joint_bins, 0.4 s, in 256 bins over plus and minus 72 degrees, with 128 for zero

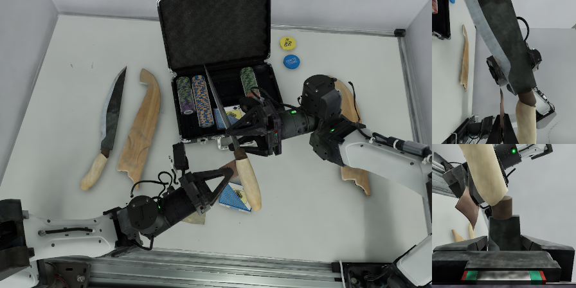R joints 34 104 59 32 -71 101, 264 -31 231, -27 96 -7, 36 17 92, 41. L joints -69 99 34 67 -13 -89, 194 -15 210, 54 -84 4, -4 3 100, 4. Camera -5 7 851, 38 0 -92, 1 -100 0

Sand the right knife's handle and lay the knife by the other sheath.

128 128 128 128 127 129 72 128 128 128 128 128 128 0
